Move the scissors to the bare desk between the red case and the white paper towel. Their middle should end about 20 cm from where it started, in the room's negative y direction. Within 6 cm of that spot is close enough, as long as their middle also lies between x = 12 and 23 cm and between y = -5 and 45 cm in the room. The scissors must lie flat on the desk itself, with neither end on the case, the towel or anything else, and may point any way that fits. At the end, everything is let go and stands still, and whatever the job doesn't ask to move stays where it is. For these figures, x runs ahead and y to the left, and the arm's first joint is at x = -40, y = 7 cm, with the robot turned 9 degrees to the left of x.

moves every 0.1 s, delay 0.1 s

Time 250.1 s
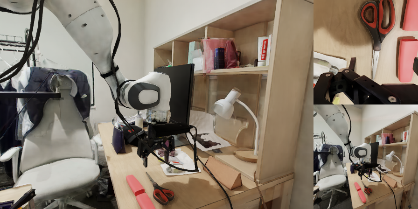C509 R497580394499600500412499453088e417446341

hold
hold
hold
hold
hold
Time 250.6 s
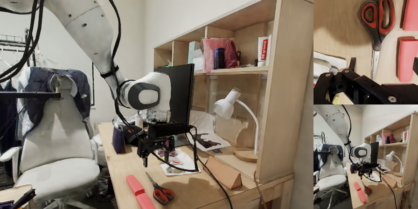C509 R497580394499600500412499453088e417446341

hold
hold
hold
hold
hold
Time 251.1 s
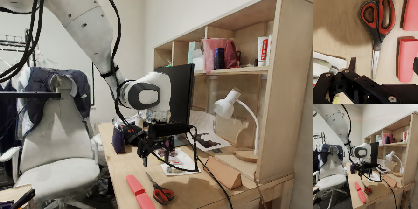C509 R497580394499600500412499453088e417446341

done
